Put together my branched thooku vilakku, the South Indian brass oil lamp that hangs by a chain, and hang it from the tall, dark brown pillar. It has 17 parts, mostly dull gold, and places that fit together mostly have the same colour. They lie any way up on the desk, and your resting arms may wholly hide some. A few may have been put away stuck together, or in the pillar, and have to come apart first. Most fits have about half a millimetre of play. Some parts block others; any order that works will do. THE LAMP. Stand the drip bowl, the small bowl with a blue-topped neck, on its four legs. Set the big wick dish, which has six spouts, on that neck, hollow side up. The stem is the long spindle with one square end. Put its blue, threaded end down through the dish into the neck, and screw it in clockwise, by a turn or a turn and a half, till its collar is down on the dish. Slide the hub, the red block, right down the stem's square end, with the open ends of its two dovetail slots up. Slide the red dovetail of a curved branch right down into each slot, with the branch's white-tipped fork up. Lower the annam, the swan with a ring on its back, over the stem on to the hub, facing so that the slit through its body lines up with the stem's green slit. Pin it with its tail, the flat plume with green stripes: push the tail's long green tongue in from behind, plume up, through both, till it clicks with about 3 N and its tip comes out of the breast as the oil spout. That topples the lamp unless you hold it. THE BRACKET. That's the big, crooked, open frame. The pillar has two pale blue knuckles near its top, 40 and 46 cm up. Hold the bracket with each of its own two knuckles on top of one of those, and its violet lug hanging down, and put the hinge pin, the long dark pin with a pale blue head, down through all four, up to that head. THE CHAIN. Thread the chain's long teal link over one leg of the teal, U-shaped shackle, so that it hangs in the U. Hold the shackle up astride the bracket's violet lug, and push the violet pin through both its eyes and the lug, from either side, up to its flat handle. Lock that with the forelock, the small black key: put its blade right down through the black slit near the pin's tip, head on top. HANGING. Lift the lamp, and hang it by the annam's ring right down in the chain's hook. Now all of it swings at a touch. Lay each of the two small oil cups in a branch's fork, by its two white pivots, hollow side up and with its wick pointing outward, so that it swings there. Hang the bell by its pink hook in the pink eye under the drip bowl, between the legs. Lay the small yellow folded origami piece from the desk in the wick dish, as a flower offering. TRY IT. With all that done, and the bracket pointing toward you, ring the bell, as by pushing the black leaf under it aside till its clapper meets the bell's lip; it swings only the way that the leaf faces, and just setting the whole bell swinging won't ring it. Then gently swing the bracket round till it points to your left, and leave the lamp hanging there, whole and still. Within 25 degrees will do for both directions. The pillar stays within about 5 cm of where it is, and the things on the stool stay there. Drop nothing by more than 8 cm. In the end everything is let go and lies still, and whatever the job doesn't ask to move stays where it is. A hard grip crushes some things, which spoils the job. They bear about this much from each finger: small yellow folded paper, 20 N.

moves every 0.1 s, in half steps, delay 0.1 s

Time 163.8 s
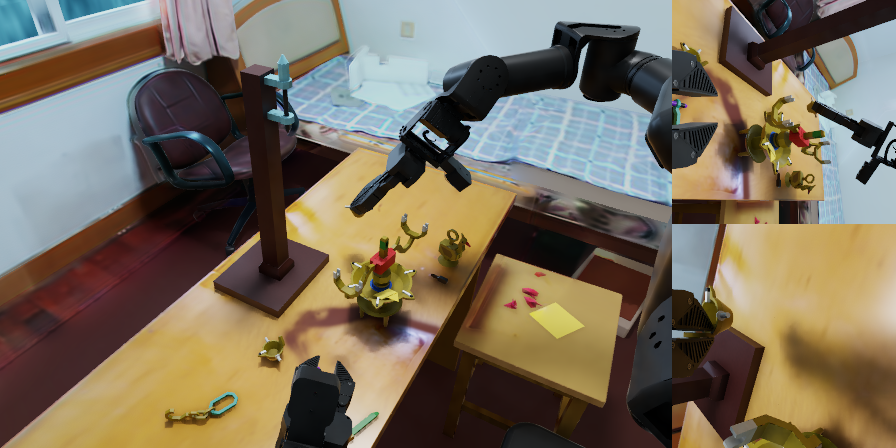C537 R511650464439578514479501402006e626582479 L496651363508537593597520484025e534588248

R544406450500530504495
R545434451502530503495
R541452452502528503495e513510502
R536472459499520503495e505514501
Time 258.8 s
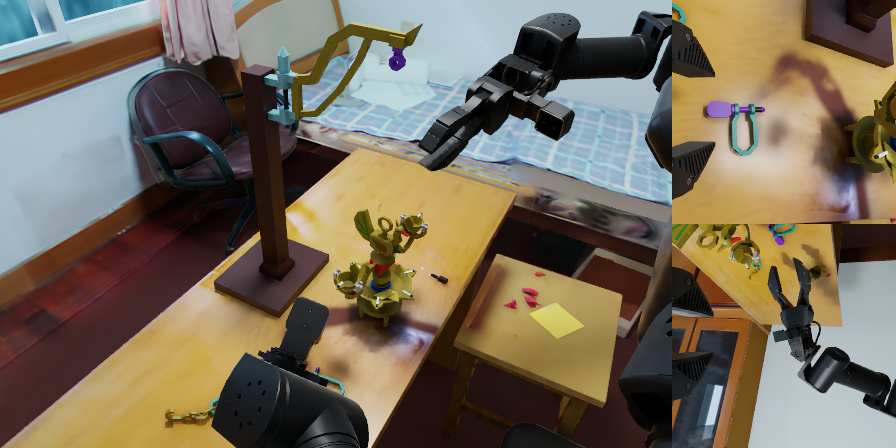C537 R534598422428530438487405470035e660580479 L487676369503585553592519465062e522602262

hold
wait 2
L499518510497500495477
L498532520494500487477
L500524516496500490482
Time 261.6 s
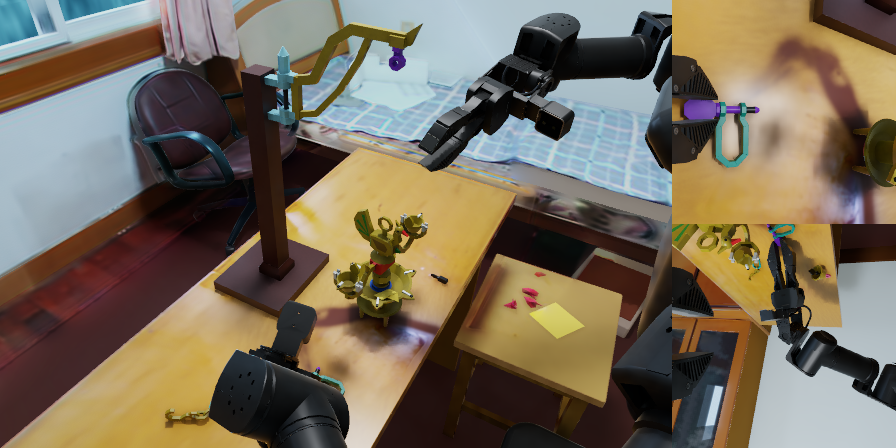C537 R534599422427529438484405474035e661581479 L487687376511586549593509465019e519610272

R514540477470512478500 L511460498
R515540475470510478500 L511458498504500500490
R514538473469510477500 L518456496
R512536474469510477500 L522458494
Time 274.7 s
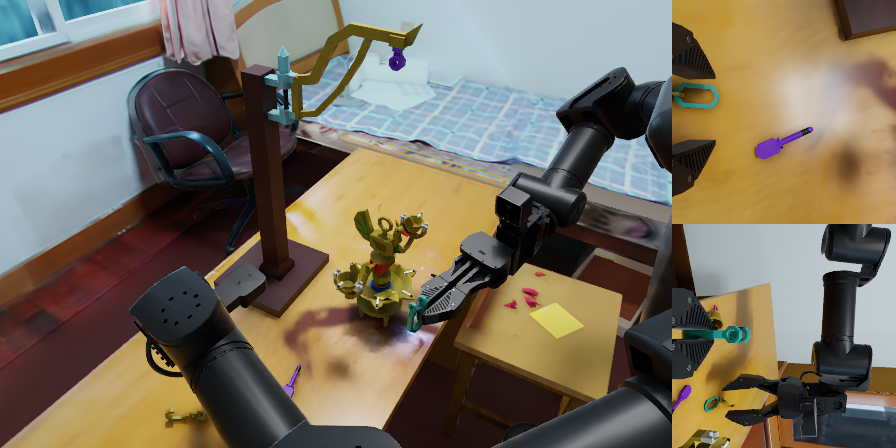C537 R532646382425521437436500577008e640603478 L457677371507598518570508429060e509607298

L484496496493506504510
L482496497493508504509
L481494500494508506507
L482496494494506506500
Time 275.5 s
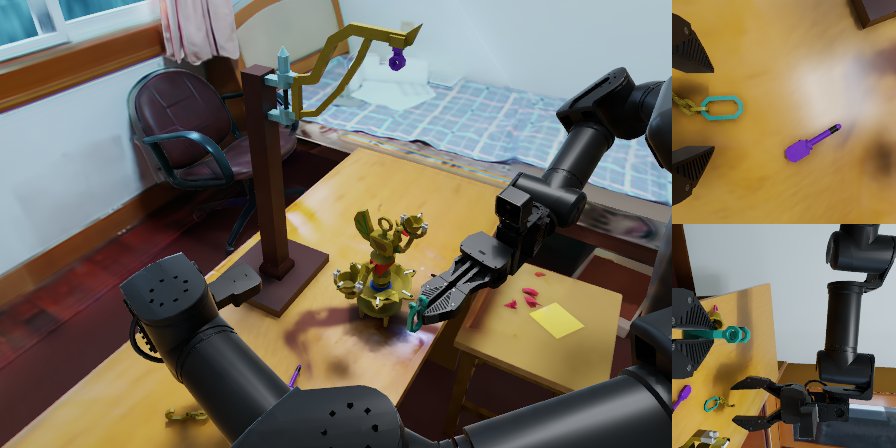C537 R532646382425521437436500577008e640603478 L451677370501599511562508422069e507605304

hold
hold
hold
L499518503498496501478
L498536504498492501478
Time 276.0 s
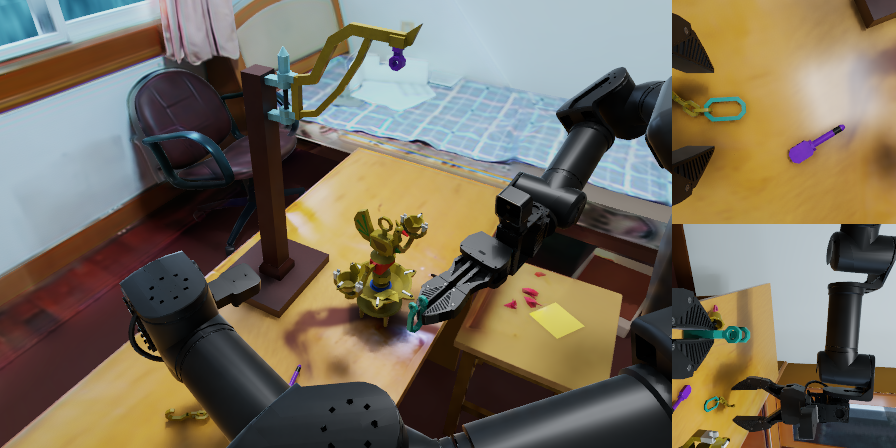C537 R532646382425521437436500577008e640603478 L450677370500599511563508423065e508605305

L504532502499496498483
L503528501499496498491
L499526503500496500495
L503528501
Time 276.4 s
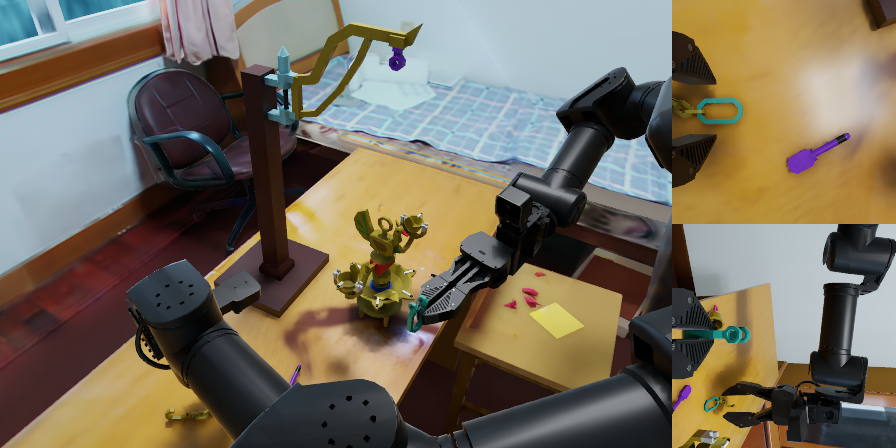C537 R532646382425521437436500577008e640603478 L451683371500599510565508425047e508607307

L502524499
L501516502
L501514502
L501516502
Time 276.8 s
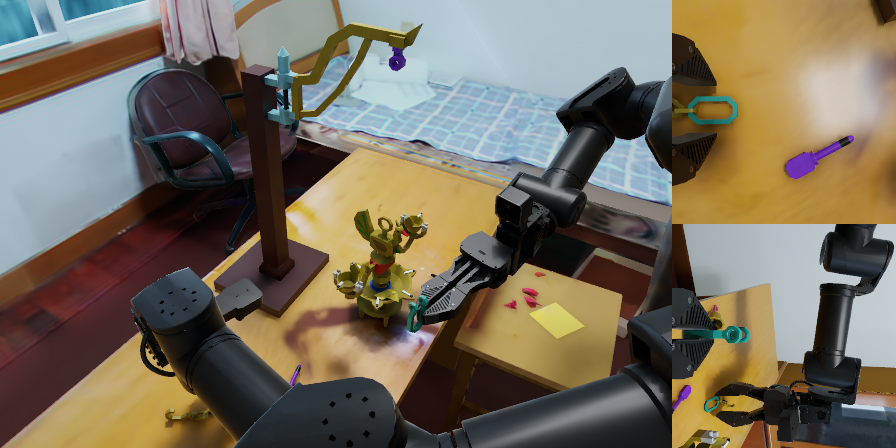C537 R532646382425521437436500577008e640603478 L451687371500599510566508425046e508608308

L503518501
L503518501
L500512500
L500506500500498500460
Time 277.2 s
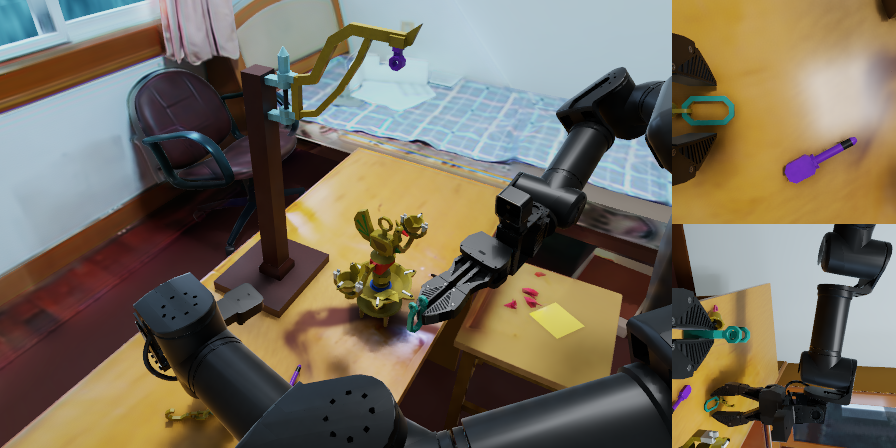C537 R532646382425521437436500577008e640603478 L451689371500599510566507425046e509609309

L500502500500498500460
L502502499500500500464
L502502499500500500473
L500502500500500500473
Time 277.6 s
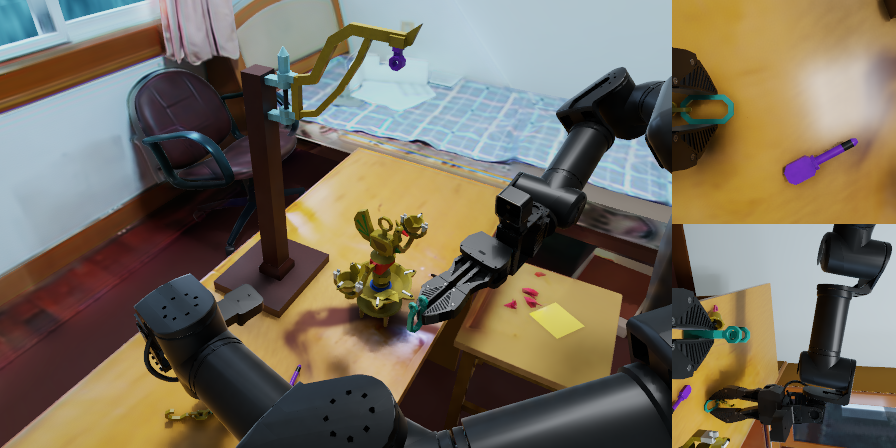C537 R532646382425521437436500577008e640603478 L451690371500599510566508425028e509609309

L500502500500500500473
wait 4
R493502500 L502470499501500497490
R485502498498500501493 L501440497
R485500495 L497436502
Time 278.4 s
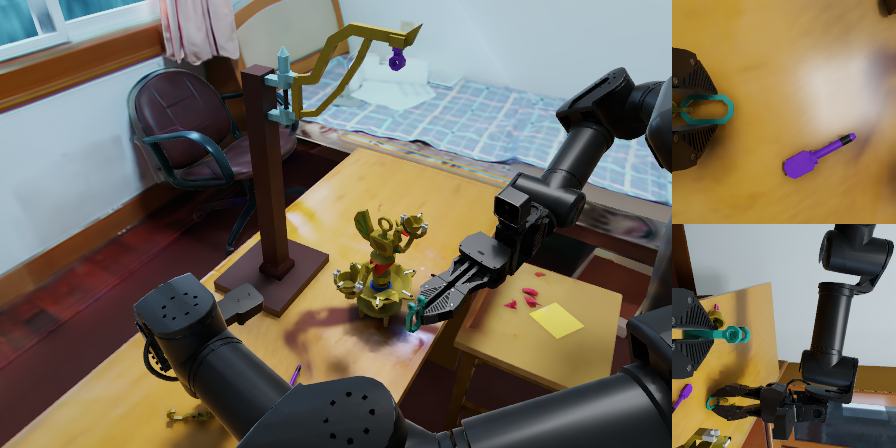C537 R530647382425521438436500577008e639603477 L451684370501600510566506425028e508607308

R487498494 L498432504505502497490
R485498495 L502428499506504491490
R484498496498500501493 L495418496506502491490
R484498496 L502422496506500491490
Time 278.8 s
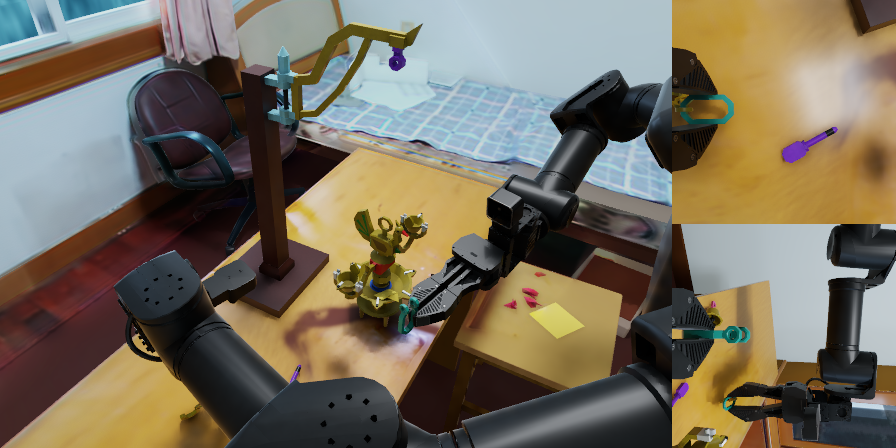C537 R528647382425520438436500577008e636604477 L452671370508599512565504424028e507603305

R485498495 L511422498506502491490
R485498495497500502493 L515422498506502491490
R485500495 L533432504506502494490
R485500495 L548444506506502494490
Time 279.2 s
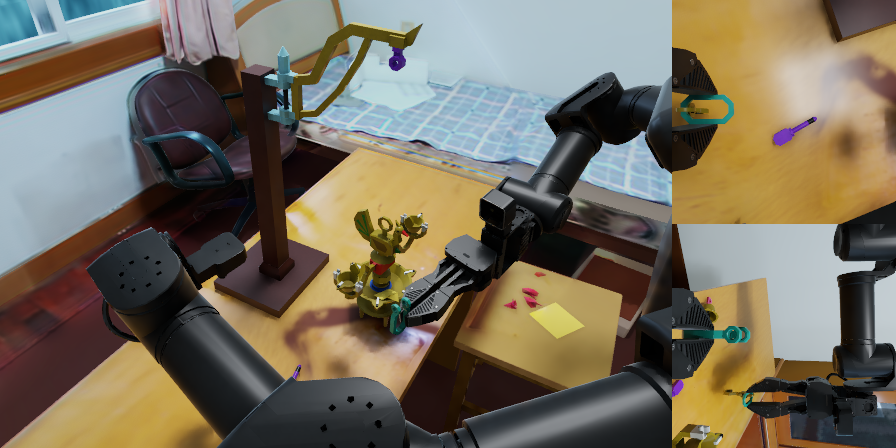C537 R525647382424519438436501577008e634605476 L456659369513598515565503424028e506599302

R485498495 L559450508506504494490
R491498496 L540468504e499476468
R491498496 L543472504502504496490e501472467
R488498496499500503493 L555470502
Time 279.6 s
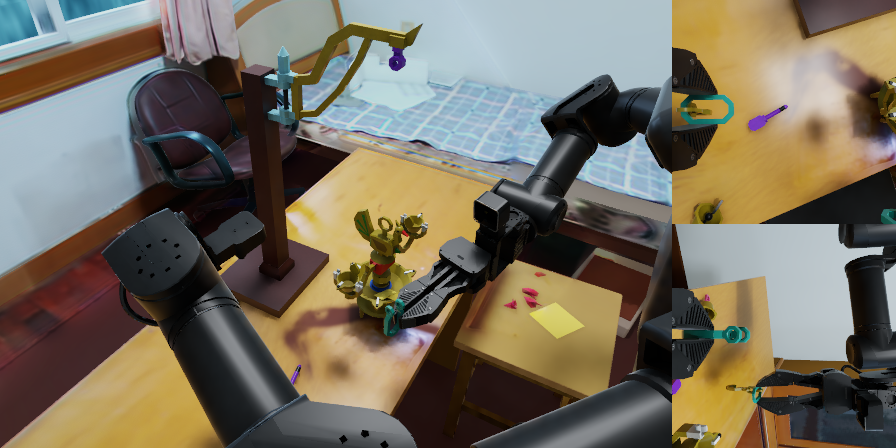C537 R523647381424519437436501577008e631606476 L467651370517597518565502424028e507596293

R485498495 L567464506502502496490
R491498496 L550474505
R495498499 L547474504503504498490
R497498499 L561470507502502496490
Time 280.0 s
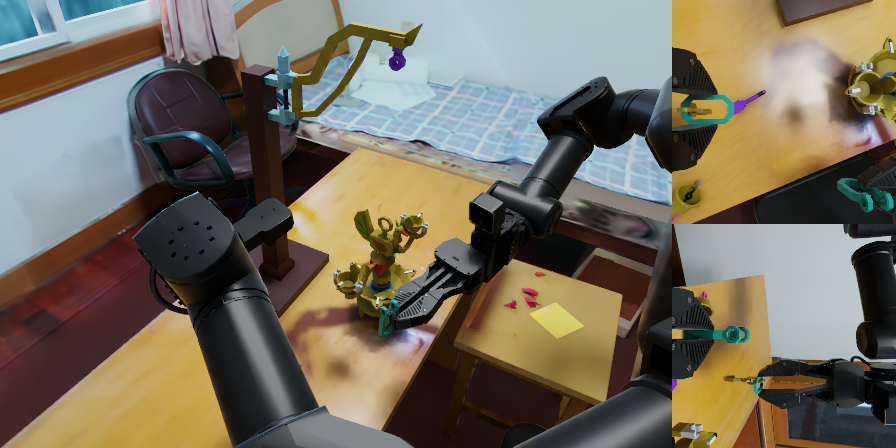C537 R521648381424518438437500577008e630606475 L477647371520596519564502423028e508594288

R498496497 L568464508502502496490e503474475
R500496496 L548474506e503472482
R500496496 L543474502502502499490
L559470504502502496490
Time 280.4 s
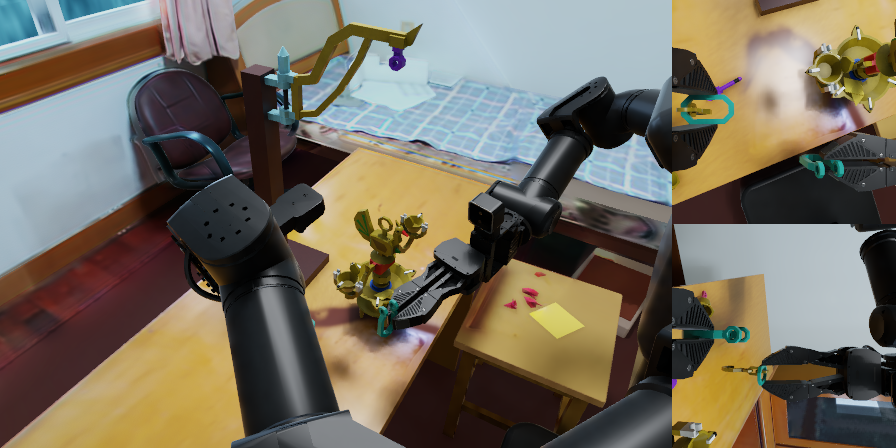C537 R521647381424518437436500577008e630606475 L490642372523595520564501423028e509591284

L567464506502504496490
L548472506
L548472506503502498490
L554470504504502495490
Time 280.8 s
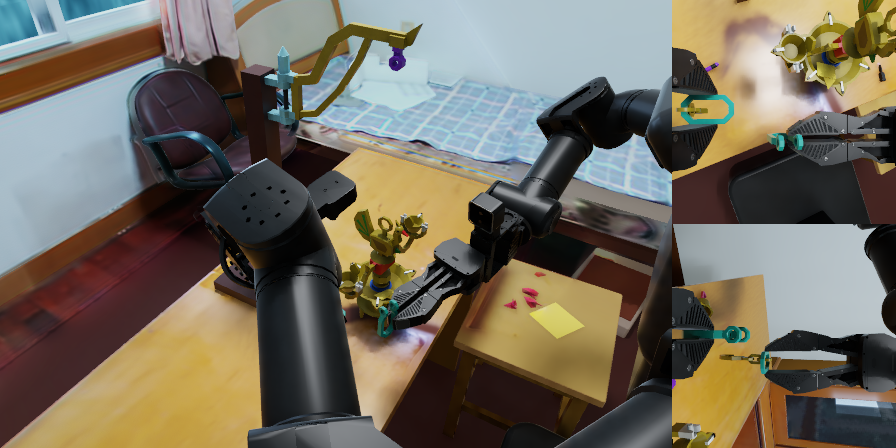C537 R521647381424518437436500577008e630606475 L500637373525595520563500423028e509589282

L553470505e503476489
L543476504502502499490e502476492
L528482499
L523494503
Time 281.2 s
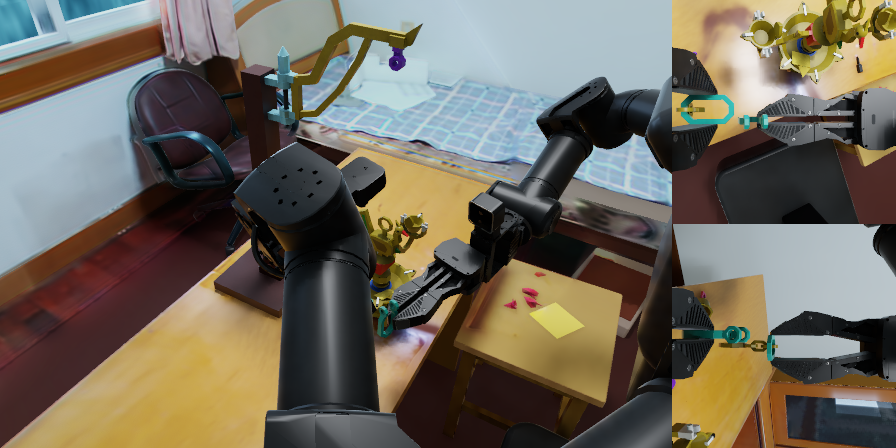C537 R521647381424518437436500577008e630606475 L508633374527594521562500422028e510587280

L522502505501500497490
L522504505
L516504504
L516502504
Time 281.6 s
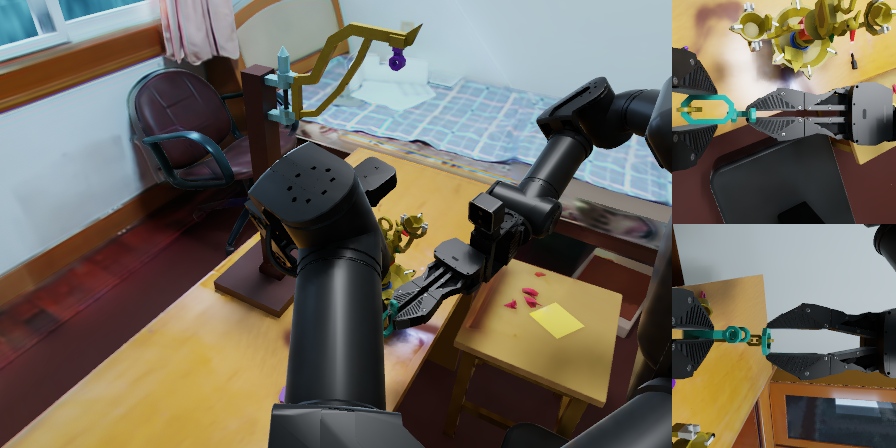C537 R521647381424518437436500577008e630606475 L512634375528594522563499422028e510587280

L516502504
L516502504e501490497
L516502504e501488497
L507498500
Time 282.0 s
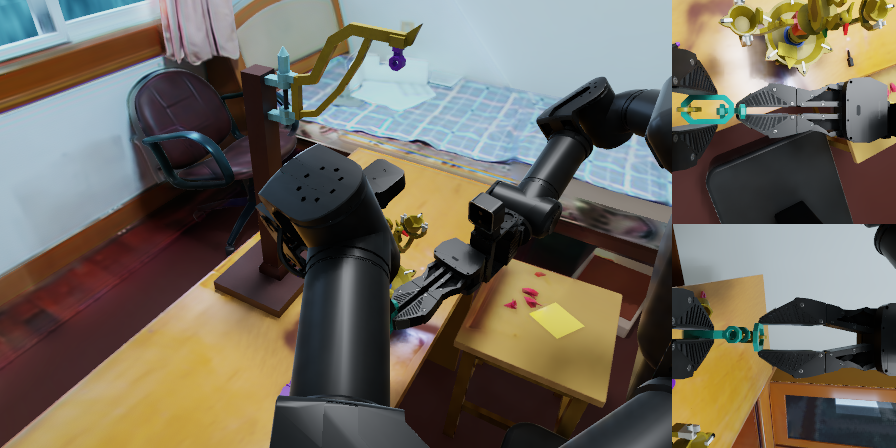C537 R521647381424518437436500577008e630606475 L515636376528594522563499422028e510586281

L503496498
L502496499
hold
hold
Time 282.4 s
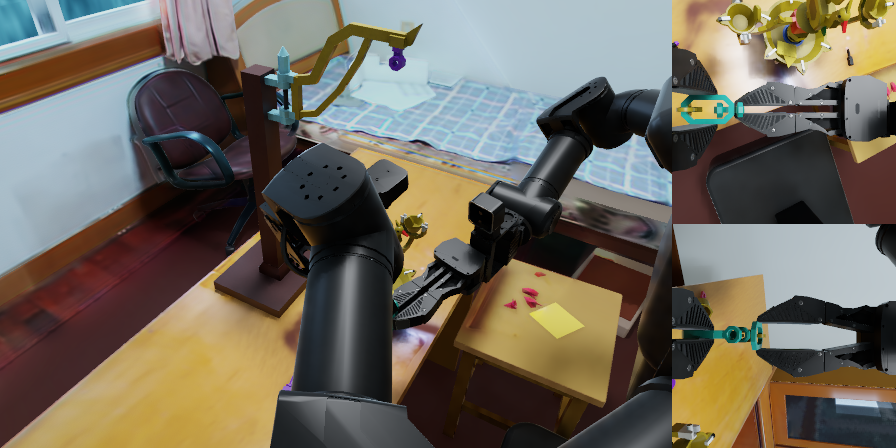C537 R521647381424518437436500577008e630606475 L515636376528594522562499422028e510586280

hold
hold
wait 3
L500510500503500498490
L500520500506498499490
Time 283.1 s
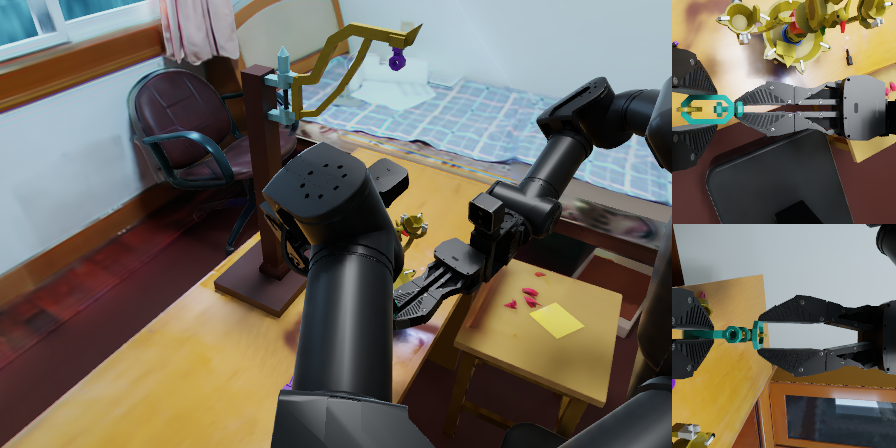C537 R521647381424518437436500577008e630606475 L515636376528593523563500422028e510586280

L500524500
L503520501
L503520501
L500524500
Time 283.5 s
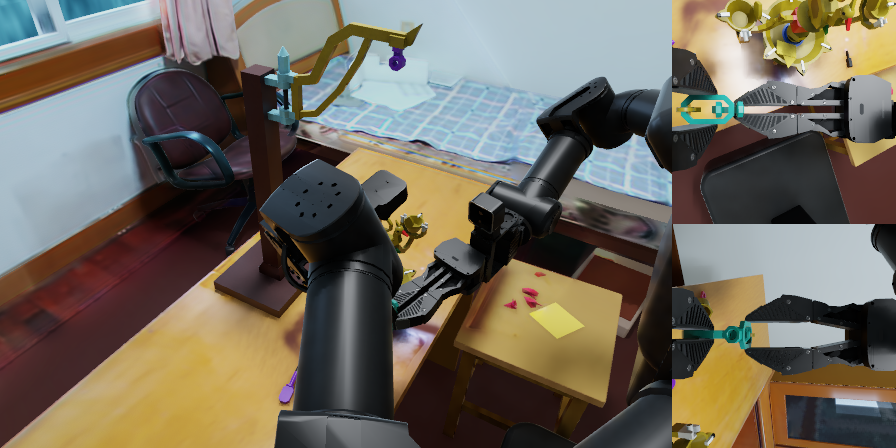C537 R521647381424518437436500577008e630606475 L515640376528593524563501422028e511587278

L495524496
L490524492
L490532495501498497490
L495538499503498493490
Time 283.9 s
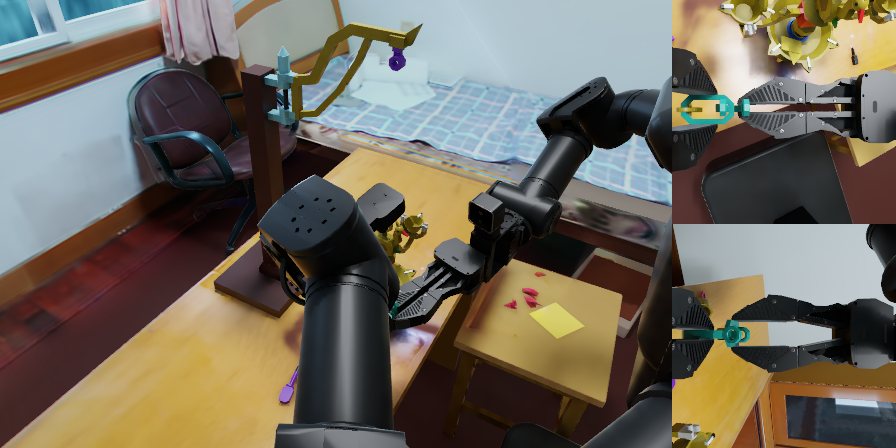C537 R521647381424518437436500577008e630606475 L514646375529592525563501422028e511589277

L499530498
L502524499506500491490
L501522502511500487490
L497522499509498488490
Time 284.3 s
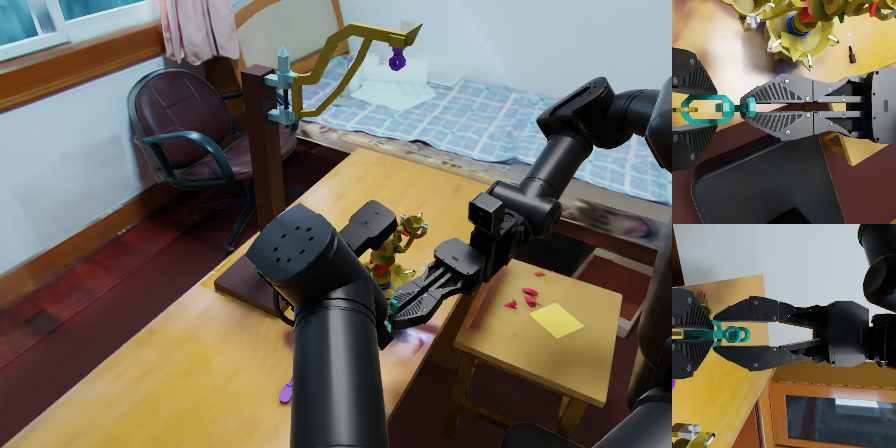C537 R521647381424518437436500577008e630606475 L515651375536588530563500422028e513592275

L499516503514498484490
L502512503519500477490
L496512500513498483490
L497514502513498483490
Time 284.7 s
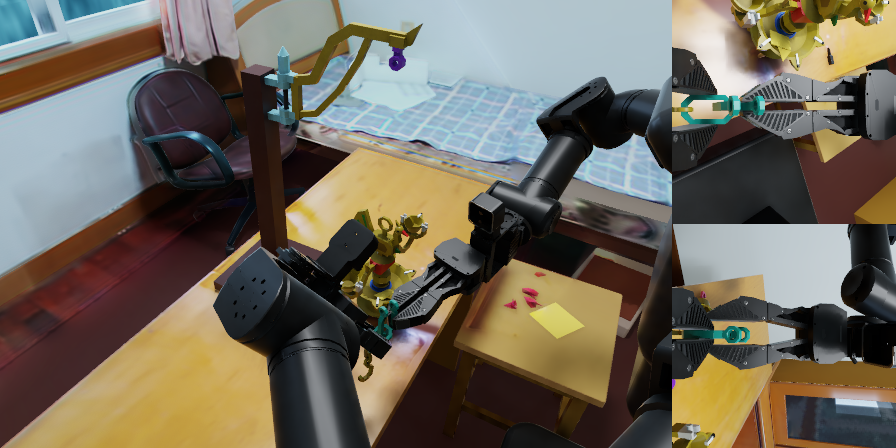C537 R521647381424518437436500577008e630606475 L515653375546580538563500422028e514595272

L500512504519500477490
L497516499513498483490
L495510499505496492490
hold
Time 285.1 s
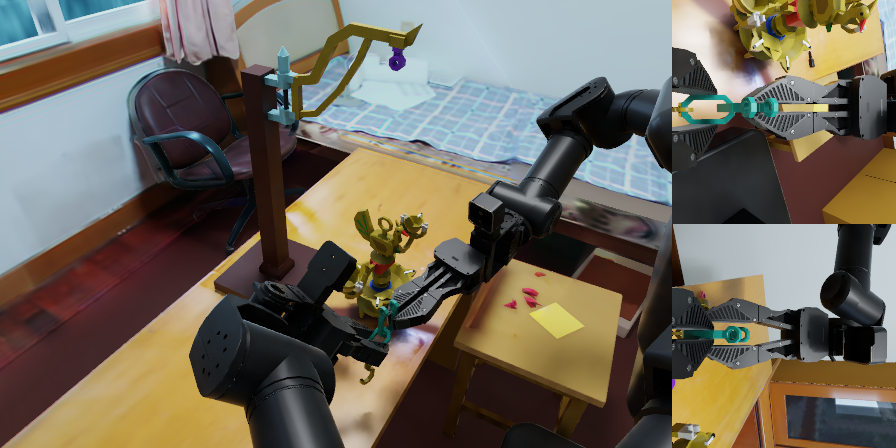C537 R521647381424518437436500577008e630606475 L516654376555571545563500422028e515598272

hold
hold
hold
L498500501501500502516
L500500500501500502516
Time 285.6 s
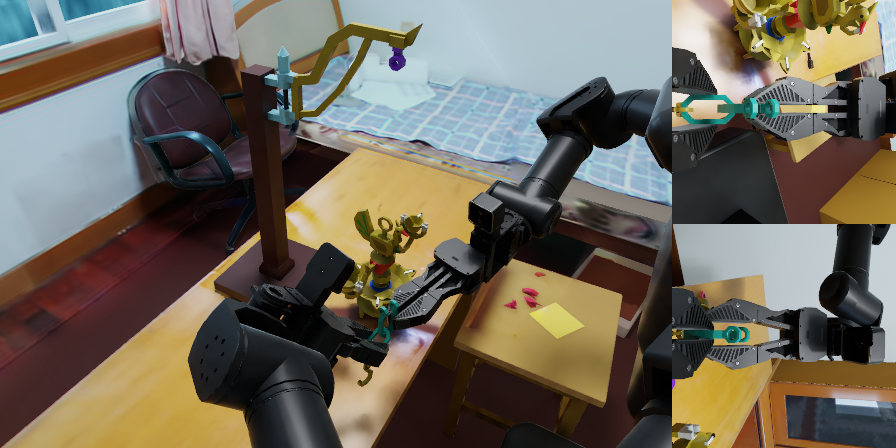C537 R521647381424518437436500577008e630606475 L515654376554571545563501423029e515598271

L500500500500500500514
L502502499500500500507
L500502500
L501500502
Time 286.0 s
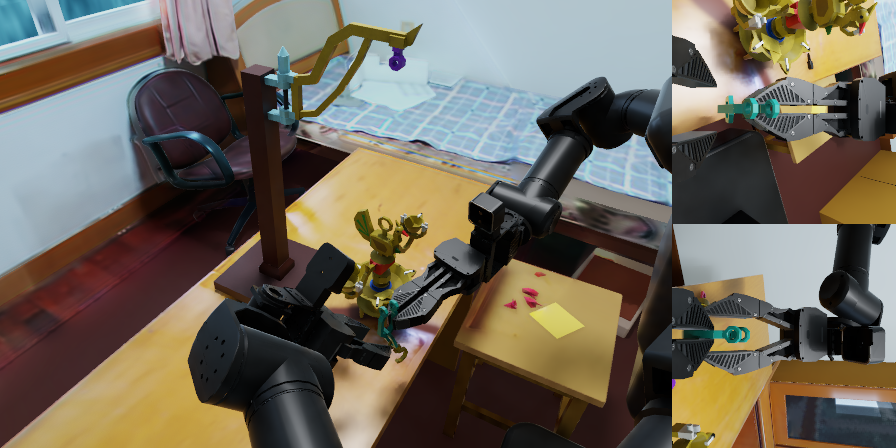C537 R521647381424518437436500577008e630606475 L515654376554571545564501423043e515598271

hold
hold
L489486490
L478472483
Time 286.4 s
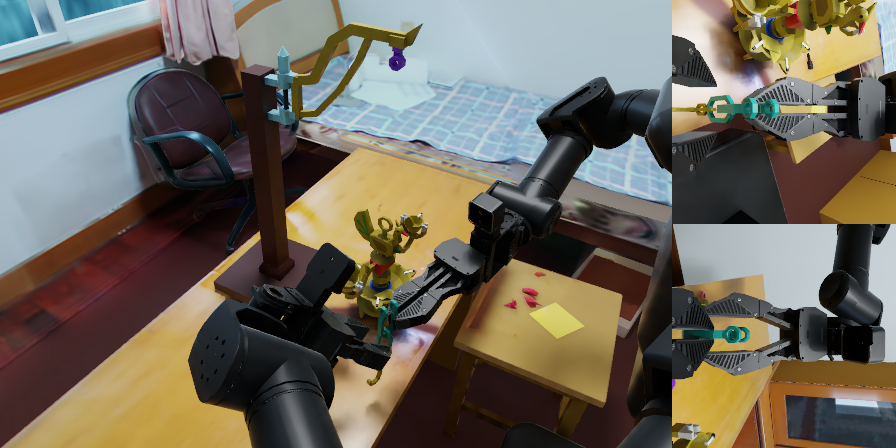C537 R521647381424518437436500577008e630606475 L515653374555571545563500422043e515597271

L462452472
L454440467
L467460480
L488486496
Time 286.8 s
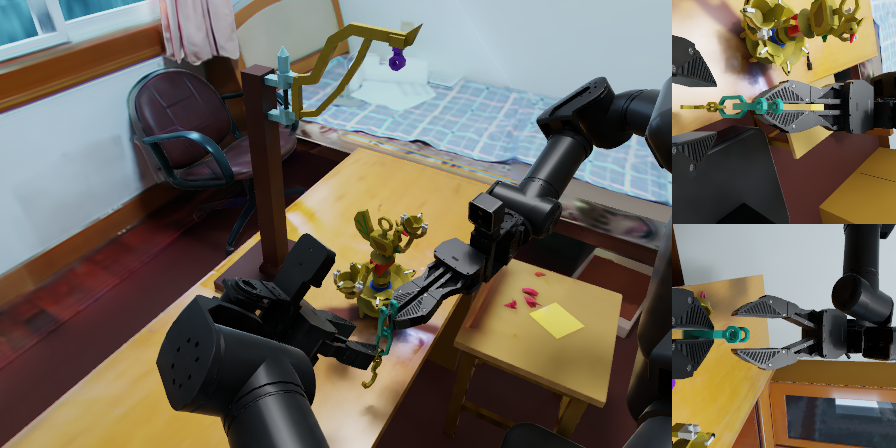C537 R521647381424518437436500577008e630606475 L508645370554571545564501423043e516595269

hold
hold
hold
hold
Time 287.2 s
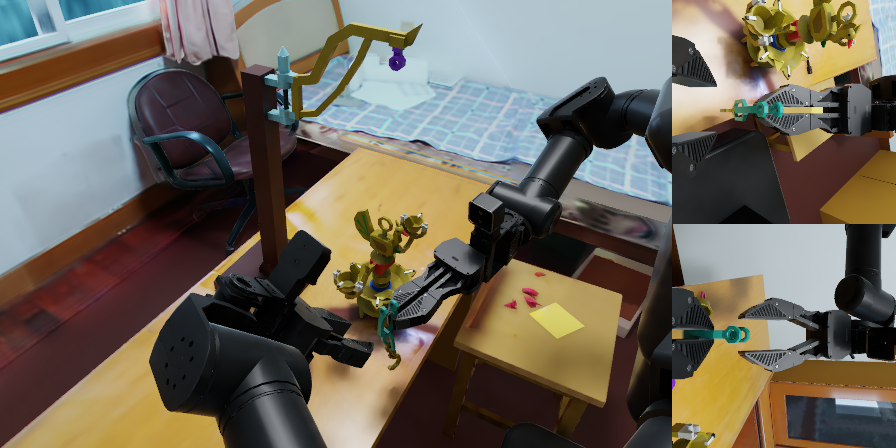C537 R521647381424518437436500577008e630606475 L508644370554571546564501423043e516595269

hold
hold
hold
hold
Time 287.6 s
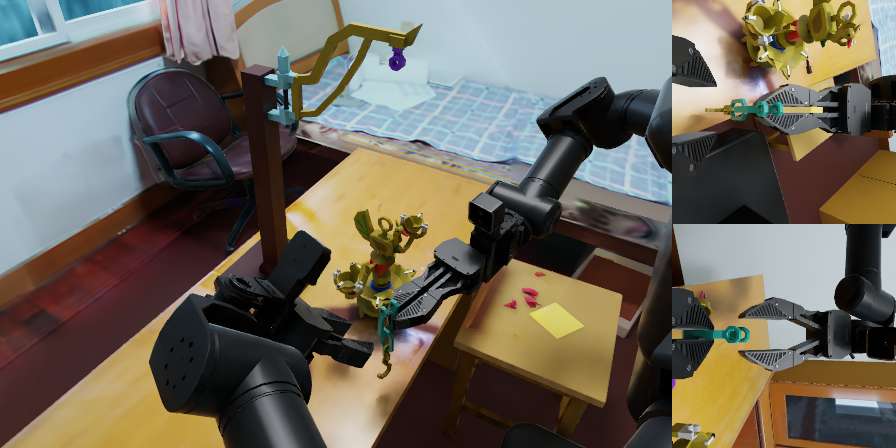C537 R521647381424518437436500577008e630606475 L508644370554571545564501423043e516595269

hold
hold
hold
hold
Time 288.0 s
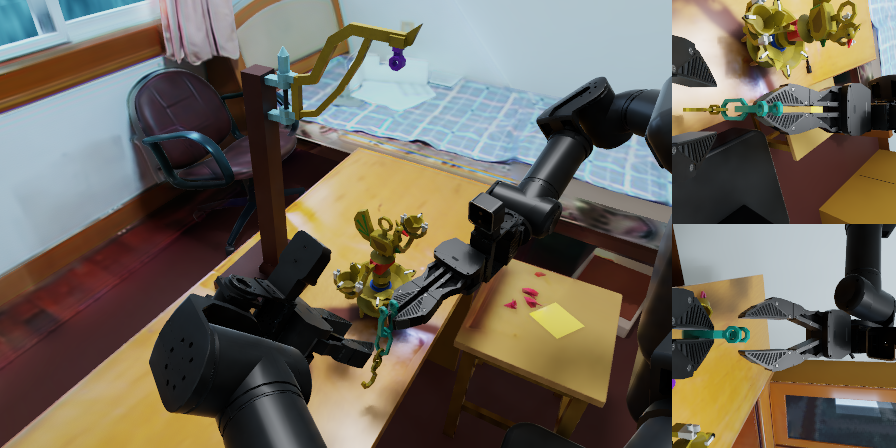C537 R521647381424518437436500577008e630606475 L508645370554571545564501423043e516595269

hold
hold
hold
hold
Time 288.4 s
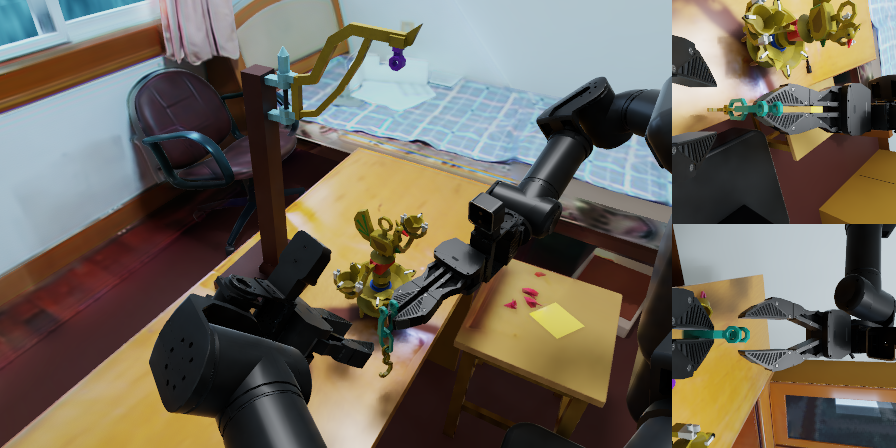C537 R521647381424518437436500577008e630606475 L508645370554571545564501423043e516595269

hold
hold
hold
hold
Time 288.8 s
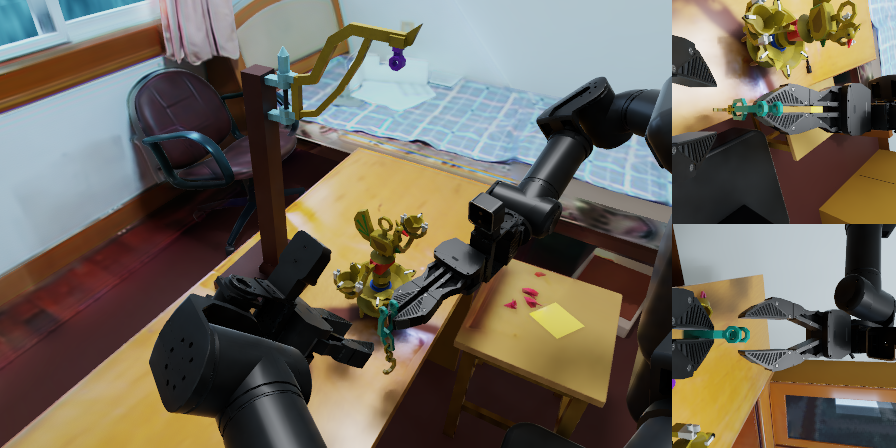C537 R521647381424518437436500577008e630606475 L508645370554571545564501423043e516595269

hold
hold
hold
hold
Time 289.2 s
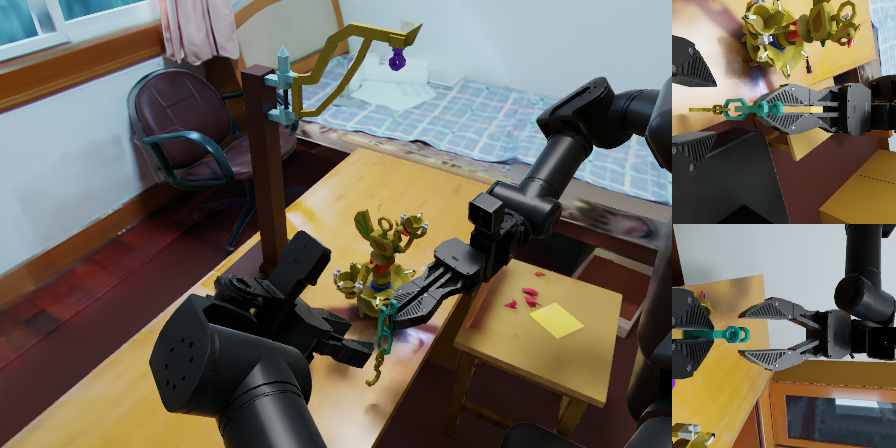C537 R521647381424518437436500577008e630606475 L508645370554571545564501423043e516595269

hold
hold
hold
hold
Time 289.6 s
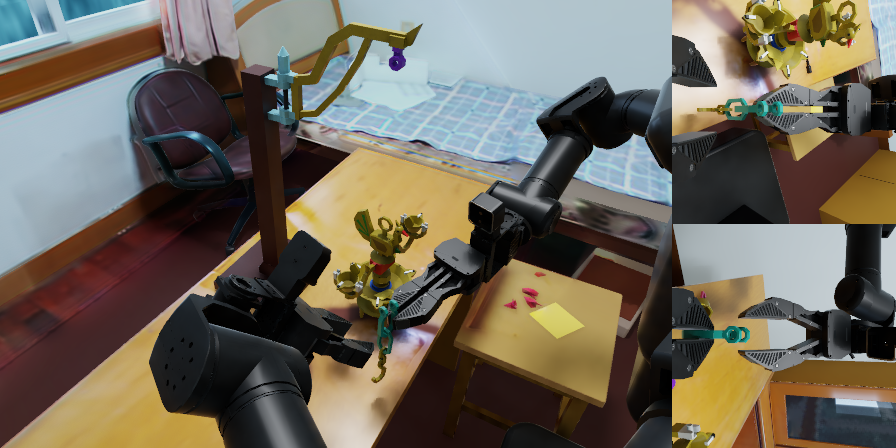C537 R521647381424518437436500577008e630606475 L508645370554571545564501423043e516595269

hold
hold
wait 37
R504472507500498500493 L488512500502496499500
R507442515500494500493 L476526498504490495500
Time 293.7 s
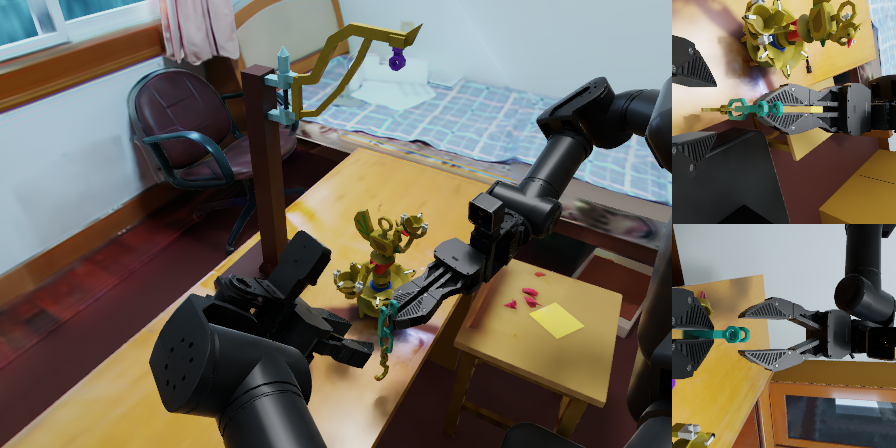C537 R522644381425518436435501576008e632604476 L507646370554570547565502424043e516595269

R504428521499492503493 L472532496506486494500
R504428521502494503493 L472534496506486494500
R505430520503494501493 L472534496506488494500
R504428518501492502493 L475534497504488495500
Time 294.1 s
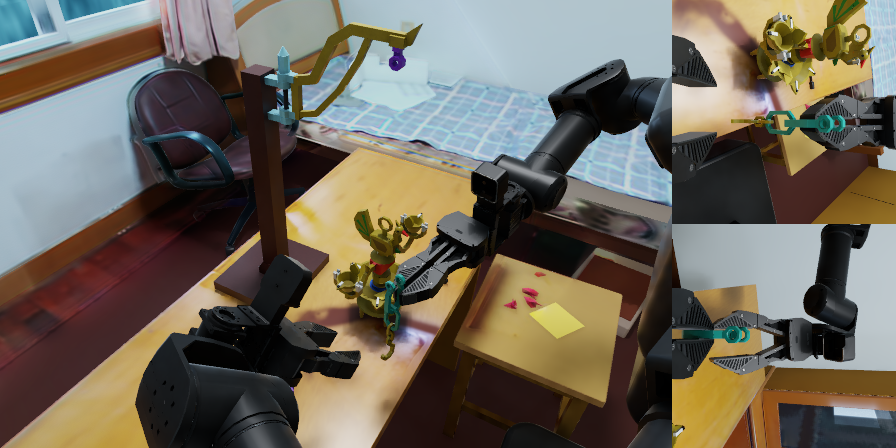C537 R523631384429518432431501572008e636596479 L501652369552565555572503430043e517597268

R504426521502492503493 L475534497504488495506
R505426523502494503493 L473534498506486494506
R504428521502494503493 L473534498506486494505
R504432526501492502493 L475534497504488495505
